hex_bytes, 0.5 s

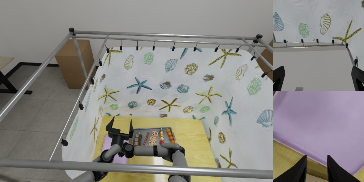R -103 1092 394, -16 98 8, -57 -16 80, 27. L -62 634 393, 14 -13 98, -99 -10 13, 89. Camera 1212, 1 72 69, 100 -2 0

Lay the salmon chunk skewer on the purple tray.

5A35EA6D97D070F31C9F180080080080080080002E
